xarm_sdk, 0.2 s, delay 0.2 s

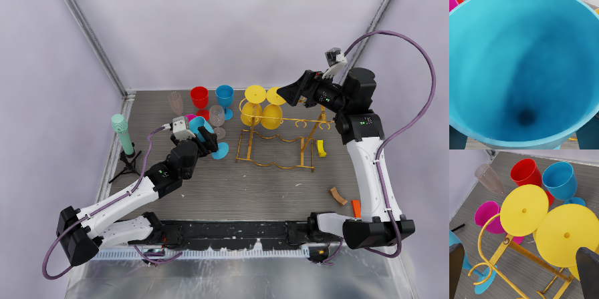R 346 -177 431, 77 62 -16, 50 -74 -45, 87. L 286 101 264, 95 -18 -26, -5 -89 45, 74. Camera -162 11 973, 49 2 -87, -1 -100 -3
right.set_servo_cartesian([346.1, -177.5, 431.1, -109.5, -61.8, -34.1])
right.set_gripper_position(847)
left.set_servo_cartesian([285.8, 100.5, 263.8, 119.6, -58.9, 53.4])
left.set_gripper_position(723)

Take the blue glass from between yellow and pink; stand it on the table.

right.set_servo_cartesian([352.9, -182.9, 407.4, -142.4, -70.5, 2.3])
right.set_gripper_position(850)
left.set_servo_cartesian([307.9, 89.5, 217.8, 137.4, -71.6, 38.3])
left.set_gripper_position(593)
